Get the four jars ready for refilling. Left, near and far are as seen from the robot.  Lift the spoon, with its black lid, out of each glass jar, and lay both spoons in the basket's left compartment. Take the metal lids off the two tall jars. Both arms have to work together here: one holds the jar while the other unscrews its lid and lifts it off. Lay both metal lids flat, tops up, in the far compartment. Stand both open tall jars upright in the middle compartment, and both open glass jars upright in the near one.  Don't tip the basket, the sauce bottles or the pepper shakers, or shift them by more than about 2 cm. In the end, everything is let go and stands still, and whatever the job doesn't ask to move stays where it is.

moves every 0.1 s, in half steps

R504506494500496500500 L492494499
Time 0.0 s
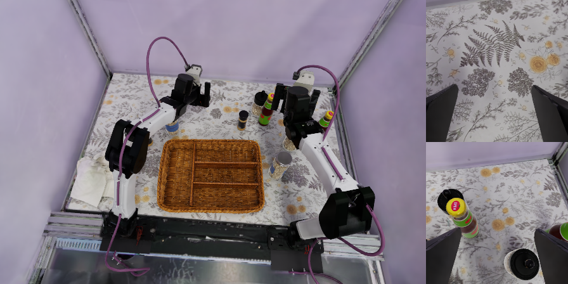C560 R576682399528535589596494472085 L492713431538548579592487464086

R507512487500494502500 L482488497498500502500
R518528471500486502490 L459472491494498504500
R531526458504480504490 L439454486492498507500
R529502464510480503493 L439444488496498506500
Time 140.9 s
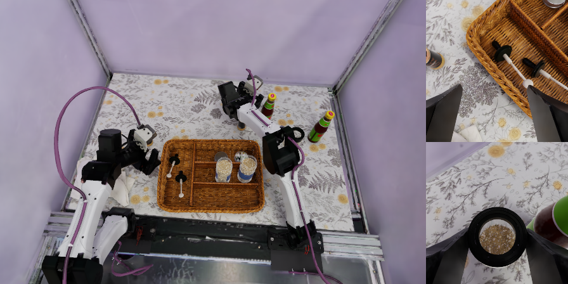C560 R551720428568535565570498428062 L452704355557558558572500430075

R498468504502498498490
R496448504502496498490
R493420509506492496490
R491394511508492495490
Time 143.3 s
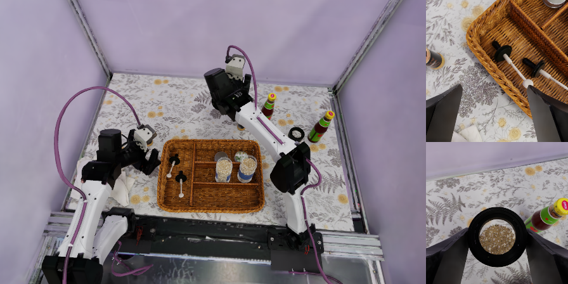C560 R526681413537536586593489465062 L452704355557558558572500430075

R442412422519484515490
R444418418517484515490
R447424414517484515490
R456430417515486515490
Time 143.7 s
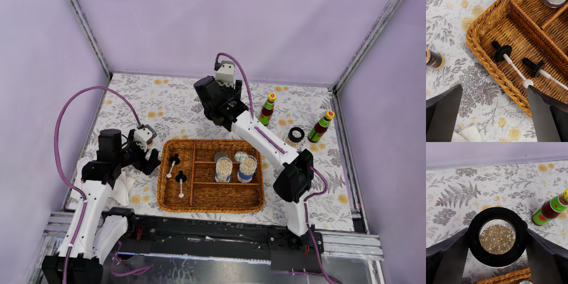C560 R516678402527536589596490475062 L452704355557558558572500430075

R459432413515486515490
R459432413515486517490
R466434414515488515490
R465438412515488515490
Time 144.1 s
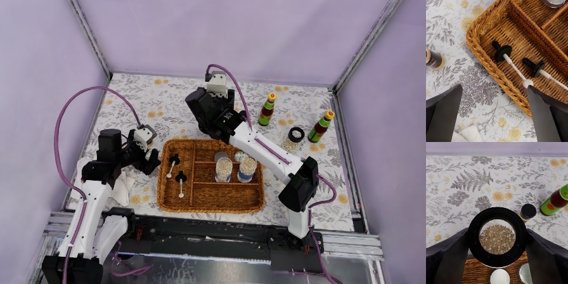C560 R508676390517537591598491485062 L452704355557558558572500430075

R469440410513488515490
R476446414513490515490
R479446411513490515490
R479448409513492515490
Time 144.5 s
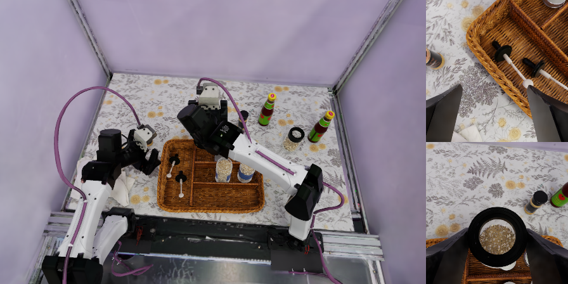C560 R500675378508538592600492495062 L452704355557558558572500430075

R483448411513492515490
R483448411513492515490
R485452411513492513490
R490452417513494513490
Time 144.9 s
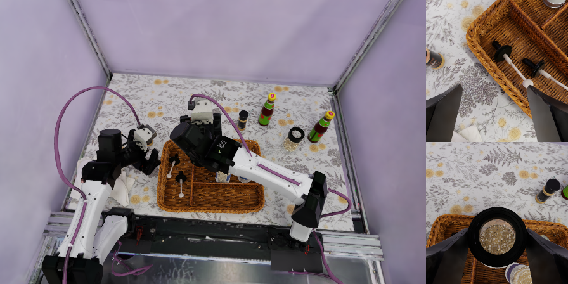C560 R494675364498539592600493505062 L452704355557558558572500430075

R490456415513494513490
R492460412513494513490
R498462424513496513490
R506472423513494515490
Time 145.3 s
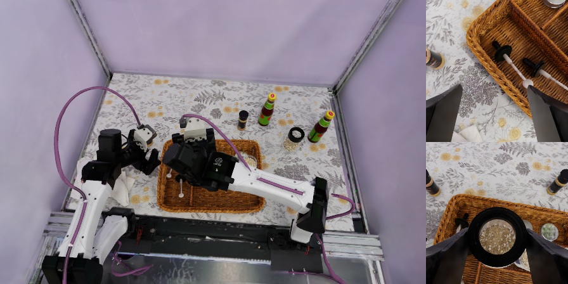C560 R488676351490540591599493515062 L452704355557558558572500430075

R512482423511492515490
R520478440511496515490
R520482444511494519490
R524492448512492521490
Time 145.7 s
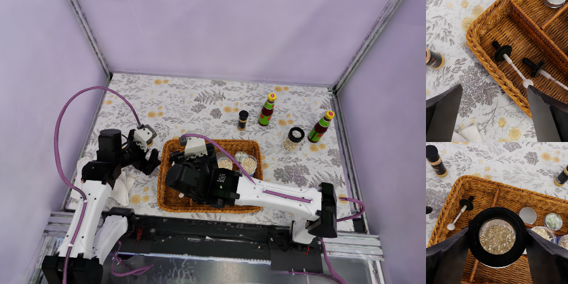C560 R489680340483541589597491522062 L452704355557558558572500430075

R527496458511494519490
R529502460512492521490
R526504466512492525490
R530514468510490523490
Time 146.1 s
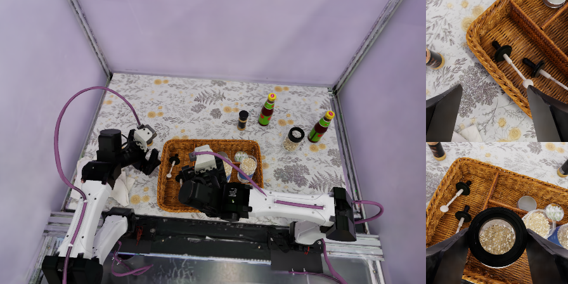C560 R494687334479541588596491527062 L452704355557558558572500430075

R526510470510490521490
R514500475510490521490
R507496479508492521490
R503496482508492521490
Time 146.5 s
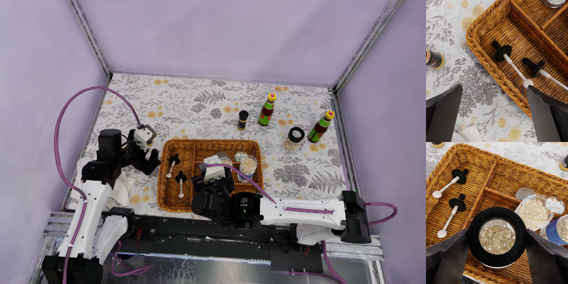C560 R500694330474540588594491532062 L452704355557558558572500430075

R501492486505494520490
R499488488505494520490
R495486490505496518490
R493486490505496518490
